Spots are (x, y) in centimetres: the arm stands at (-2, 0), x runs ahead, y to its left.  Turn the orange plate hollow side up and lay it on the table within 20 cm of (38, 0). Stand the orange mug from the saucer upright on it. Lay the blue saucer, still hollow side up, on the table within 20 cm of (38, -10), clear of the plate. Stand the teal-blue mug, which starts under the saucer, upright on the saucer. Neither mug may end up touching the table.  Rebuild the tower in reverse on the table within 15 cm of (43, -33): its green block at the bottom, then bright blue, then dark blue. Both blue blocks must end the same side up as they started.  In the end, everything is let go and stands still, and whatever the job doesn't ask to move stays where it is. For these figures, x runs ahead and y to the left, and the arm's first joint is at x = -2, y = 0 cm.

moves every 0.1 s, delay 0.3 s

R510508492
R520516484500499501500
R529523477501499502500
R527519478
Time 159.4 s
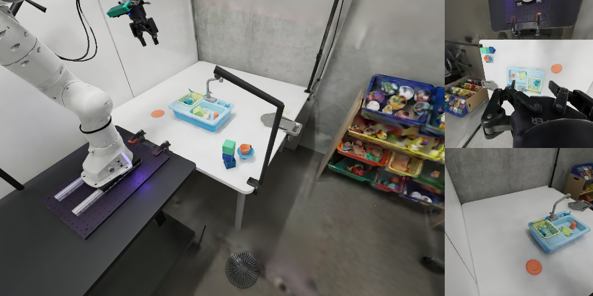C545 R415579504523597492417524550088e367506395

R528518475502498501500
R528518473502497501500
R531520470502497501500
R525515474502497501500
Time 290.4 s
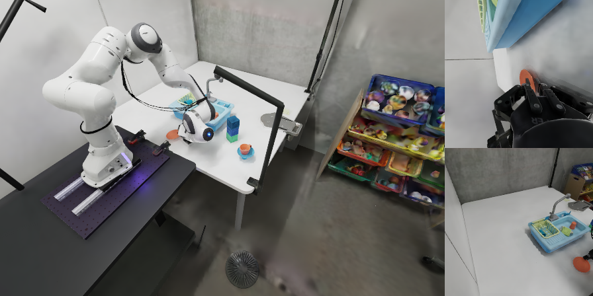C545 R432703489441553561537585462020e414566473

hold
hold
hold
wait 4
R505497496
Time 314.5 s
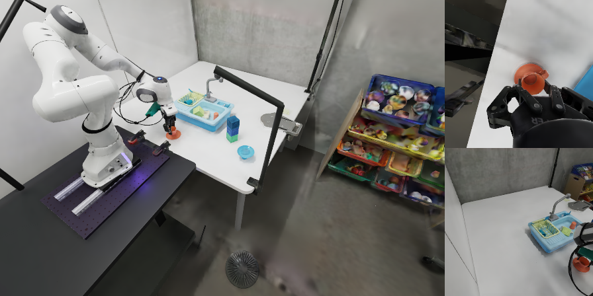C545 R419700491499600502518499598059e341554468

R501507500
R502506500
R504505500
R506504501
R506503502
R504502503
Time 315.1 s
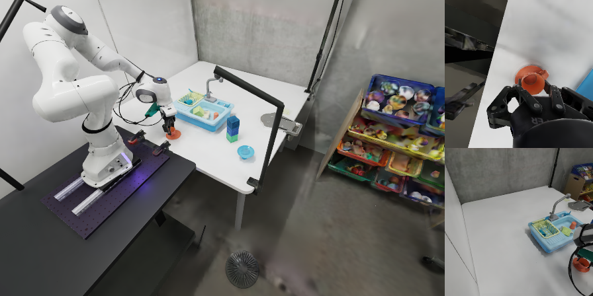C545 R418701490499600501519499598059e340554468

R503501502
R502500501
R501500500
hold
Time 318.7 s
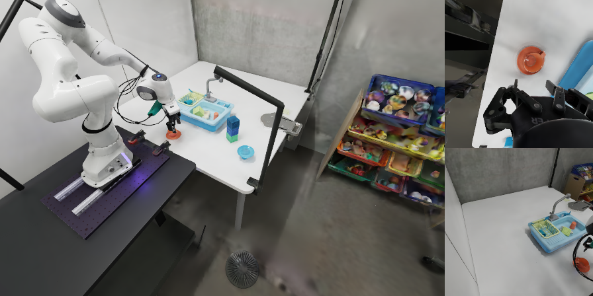C545 R432689484508599511522488597076e343548466

R538494482512503498500
R533495484510502499500
R538496483510502498500
R541496482511502497500
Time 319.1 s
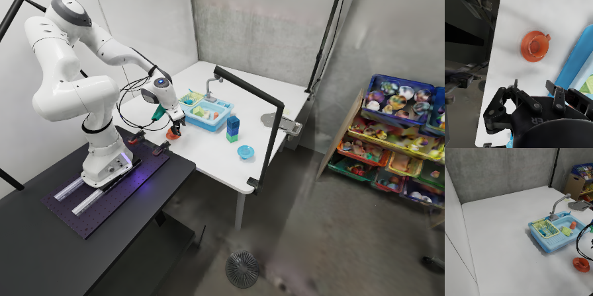C545 R441688477511598519525479595076e350547468

R545496479512502496500
R538497482510502496500
R541496481510502496500
R542496482510502496500
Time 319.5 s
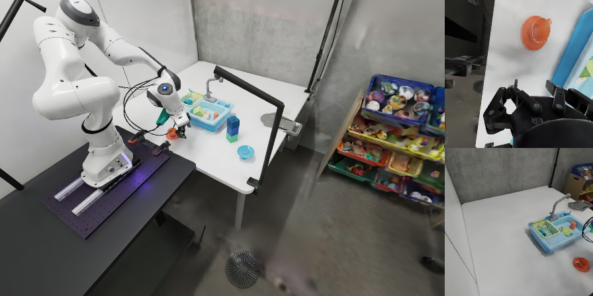C545 R450687471513595528527470591076e357547471

R547495479511502495500
R540496483509501496500
R542495481510501495500
R545495482510501495500
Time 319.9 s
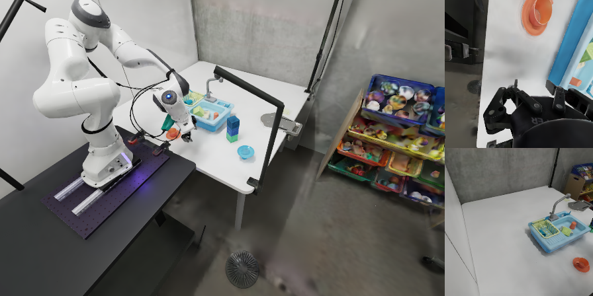C545 R459686465517592536529461587076e366550475

R550495481511502494500
R543496485509501495500
R545496483509501495500
R546496482510501495500
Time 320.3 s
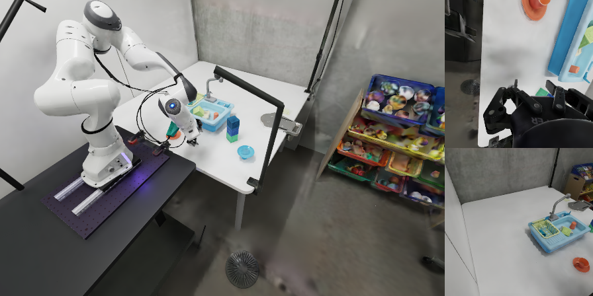C545 R469685458521588543531452582076e377553477

R550495479511501494500
R543496482509501495500
R544496480509501495500
R545496480509501495500
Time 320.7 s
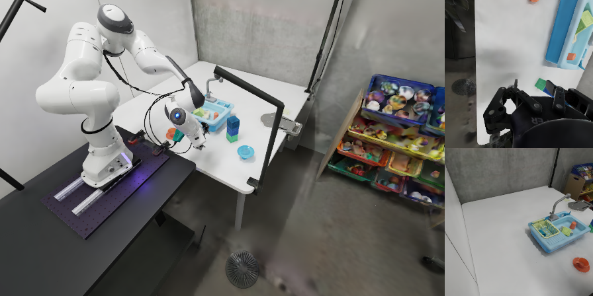C545 R479684452525583550531444577076e390556477

R548496478510501494500
R540498481508501495500e543519489
R541499479508501495500e545519486
R542500479509501496500
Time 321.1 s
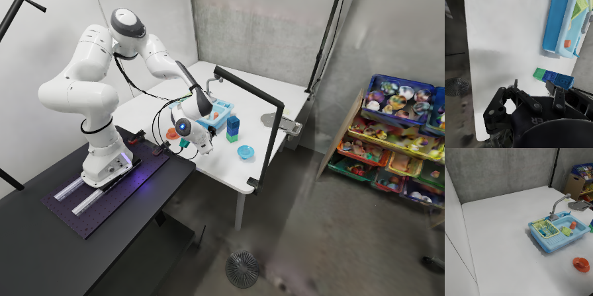C545 R490683446530577557531436570076e403559475

R545500479510501496500
R536503483509500496500
R537505481509500496500
R537507480509500496500
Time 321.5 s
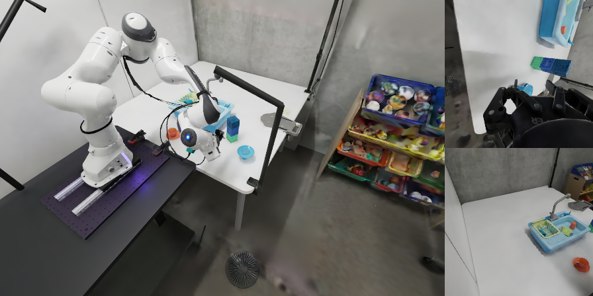C545 R501681439536570562531429563076e415561470

R539508480509500496500
R534509482508499497500
R526516486508499498500
R519521491507499498500
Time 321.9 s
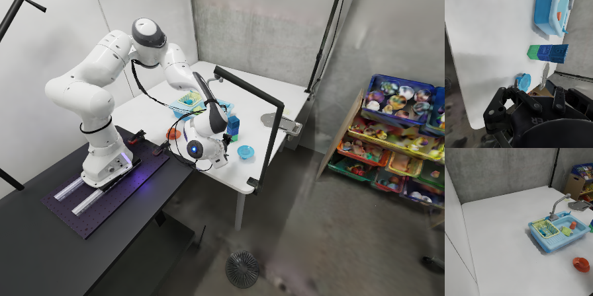C545 R511680433541563566529422556076e427565464

R513525496507499498500
R509525498506499499500
R507522498505498499500
R506519497504498499500
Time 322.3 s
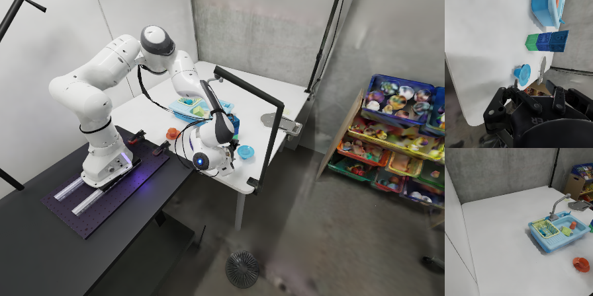C545 R519681428544557570528418549076e435569458

R506516497504498499500
R505516497504498499500
R504516497504498499500
R503515497504498499500
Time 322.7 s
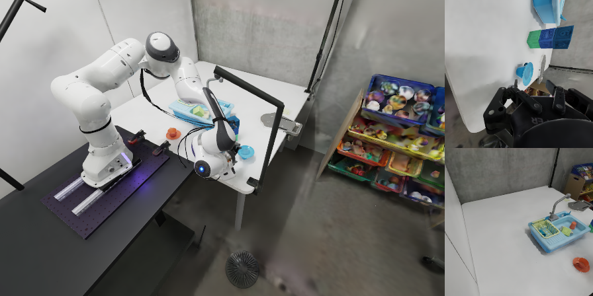C545 R521686428545554571527416546076e439573455

R502513498503498499500
R500510499502498500500
R499509500
R499508500
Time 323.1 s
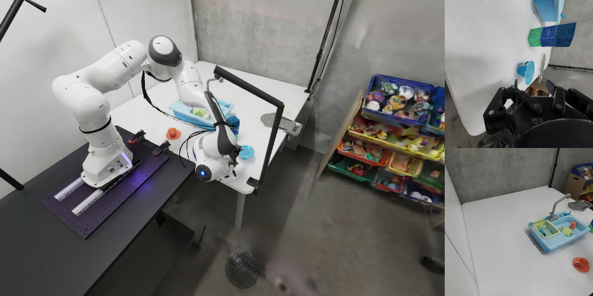C545 R523688427546551572527414544076e441575453

R499508500
R499507499
R499506499
R500503499
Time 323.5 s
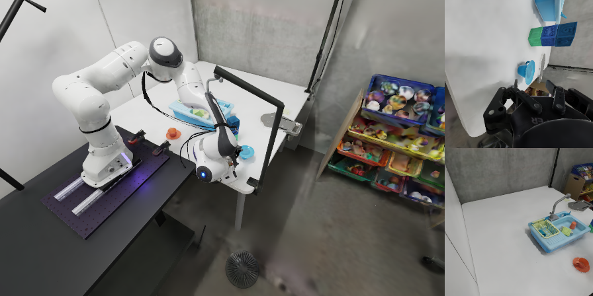C545 R523689427546551573526414544076e441576453

hold
hold
R500498501
R500498501
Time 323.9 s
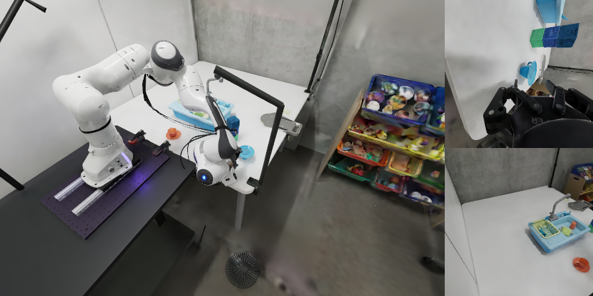C545 R523691427545550574526414543076e442579452

R500498500
R500498500
R500498500
R500498500
R500498500
R500498500
R500498500
R500498500
R500498500
R500498500
R500498500
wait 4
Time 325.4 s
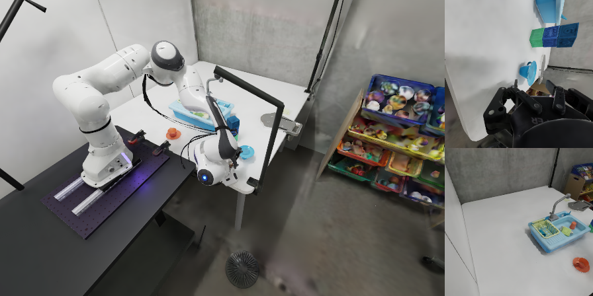C545 R523691427545550574526413543076e442579452

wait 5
R499500500500500500460
R499500500500500500460
R499500500500500500460
R500500501500500500464
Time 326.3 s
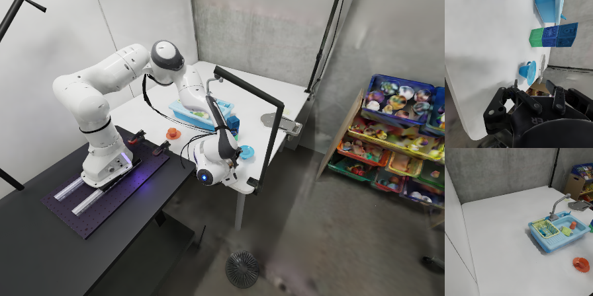C545 R523690427545550574526413543075e442579452

R500501501500500500474
R500501501500500500483
R500501501500500500493
hold
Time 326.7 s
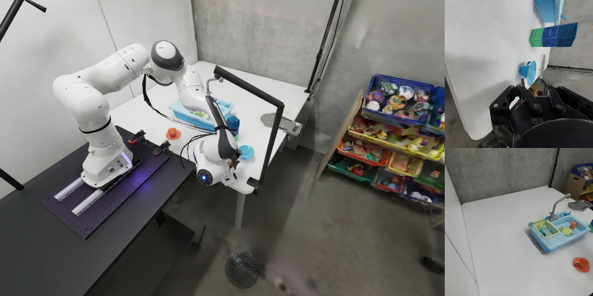C545 R523690427545550574526413543040e442579452

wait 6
R502505505
R505510509
R508513513
R511514515
R511512511
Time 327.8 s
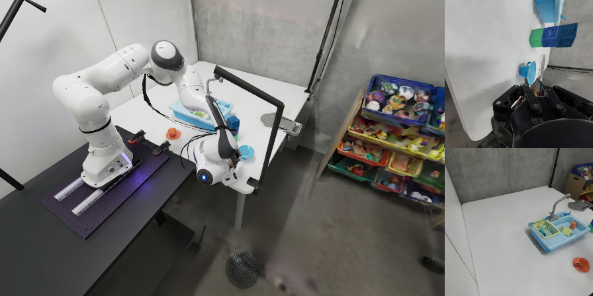C545 R523691427545550574526413543028e442579452

R510511509
R510510506
R509510506
R509511506
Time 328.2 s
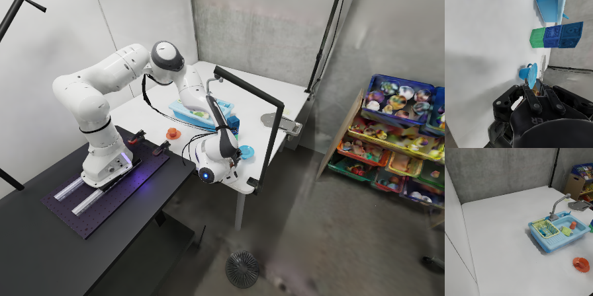C545 R524693431545550574526413542028e442579453

R508512506
R508512506
R507512504
R506511501
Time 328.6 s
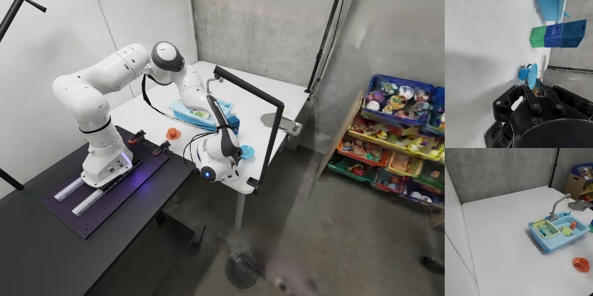C545 R526694434545549574525413542028e441580453

R505510499
R504509498
R504509498
R504509498
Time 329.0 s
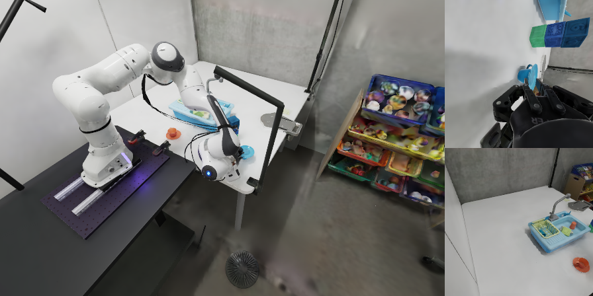C545 R527695436546549574525413542028e441580453

R503509498
R502507498
R501504498
hold
R501498499
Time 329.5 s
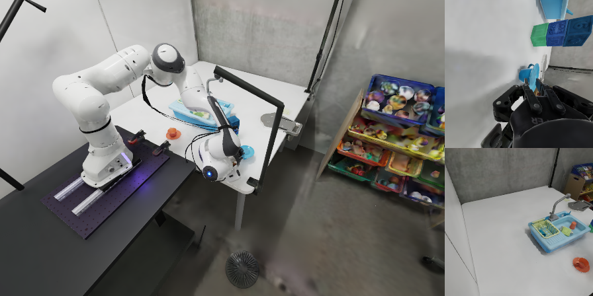C545 R528696436546550574526413542028e441581453

R501496499
R501496499
R500497499
R500497499
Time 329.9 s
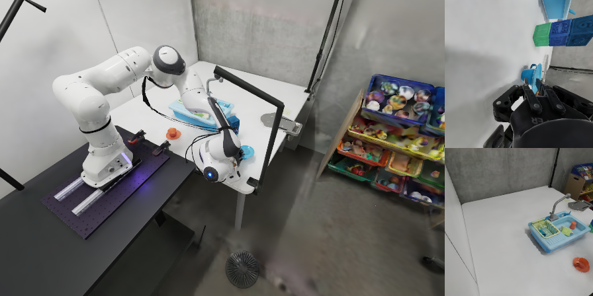C545 R528698435545550574526414543028e441583453

R499498500500500500472
R499498500500500500472
R499498501500500500475
R498499501500500500485
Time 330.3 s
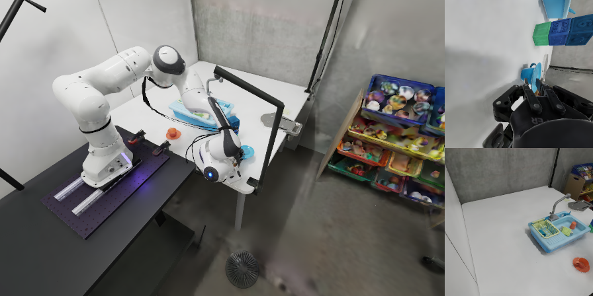C545 R528698435545550574526414543026e441583453

R498499501500500500494
R498499501
R498500501
R498500500
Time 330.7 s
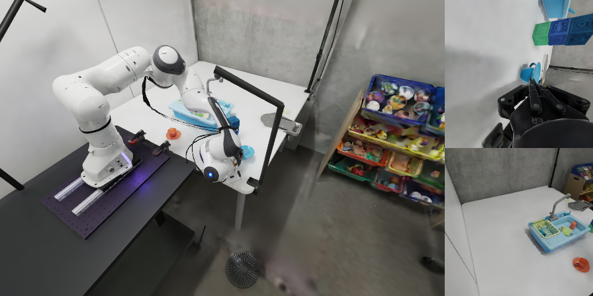C545 R528697435545550574526414543003e441583453

R498500500
R498500500
R498500500
R497500500
R497500500
R498500500
R498501501
R498501501
R498501501
R499501501
hold
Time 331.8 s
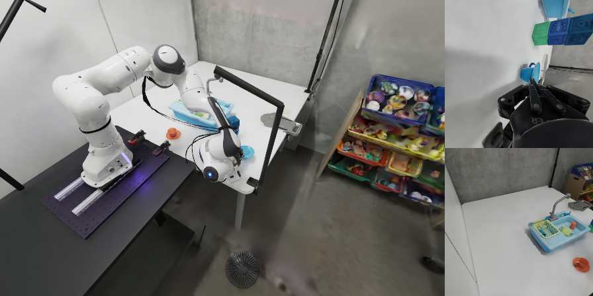C545 R528697435546550574526414543002e441582453

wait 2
R499488500
R499475500
R496459502500491500498
R495444504499483499498
R484448509500479499498
R473459513500478498498
R472475514500482498498
R466489517499481498498
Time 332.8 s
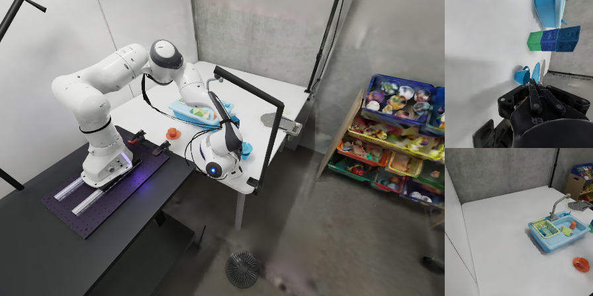C545 R525688436537552577523415547002e440579455

R462496519499480497498
R467498517499482497498
R466501516499481497498
R464504516498479497498
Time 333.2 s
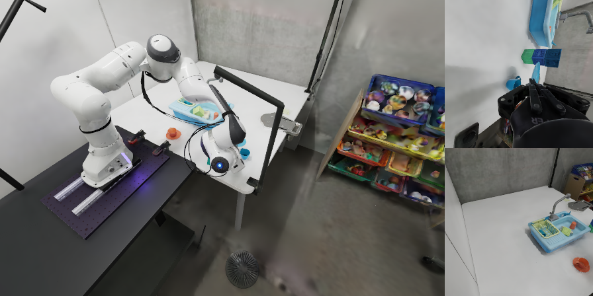C545 R516682440521553582514415551002e439576456

R469504512498481498498
R467506513498480498498
R464508513498478498498
R469507511498480497498
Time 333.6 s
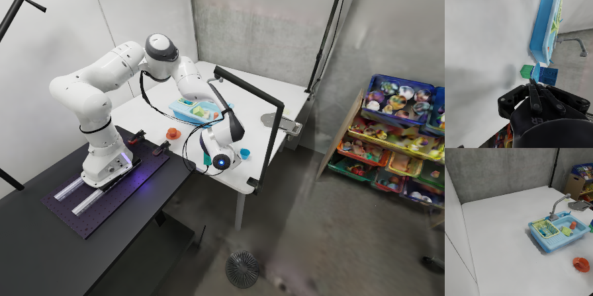C545 R505683446507553585504415553002e436576458

R467508512498479497498e490512511
R465509513498478498498e489511512
R470507512498480498498
R469508514499480498498
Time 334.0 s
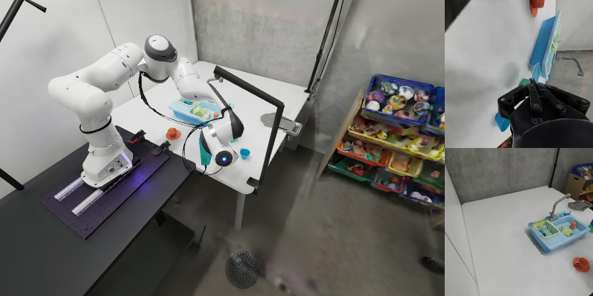C545 R494685451491554584494416553002e433578462

R467509516499478498498
R471509513499480498498
R469512514498479498498e486510512
R467513514498478498498e485510512
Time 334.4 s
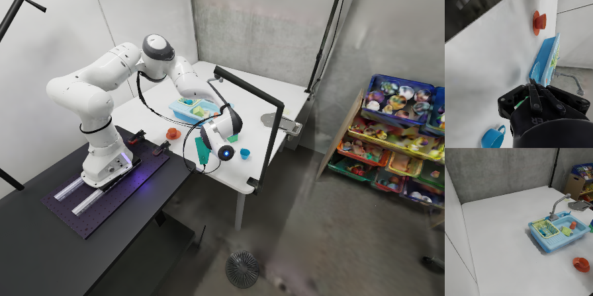C545 R483687455476555580484417553002e429579465

R472512513499480499498
R473515514499480498498
R475518513499480498498
R477520511498481498498
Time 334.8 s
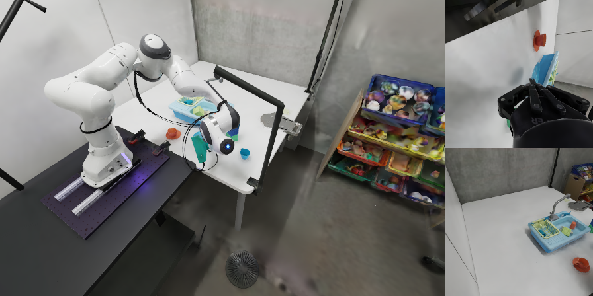C545 R471689460462556573474417550002e424580469

R486518507498486498498e493509505
R493521503498489498498e499509501
R498521501499491498498
R502520500500493498498
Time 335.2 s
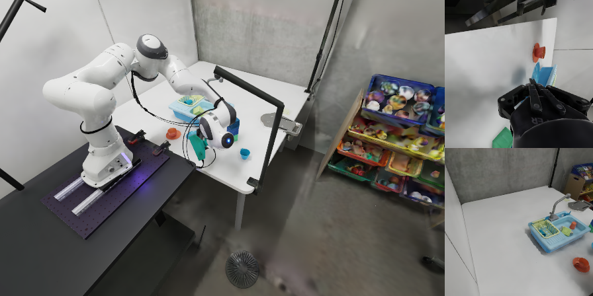C545 R462692464450557565466418545002e419581472

R504518500500494498498
R507517499500496498498
R508517498500497498498e512506493
R509517498500497498498e514505492
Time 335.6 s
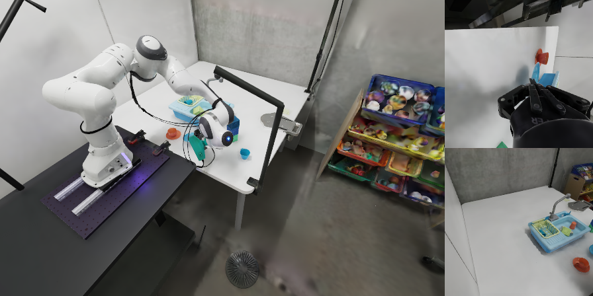C545 R458696466445558561462418544002e418582473

R510516499
R511514500
R512510500
R511508500
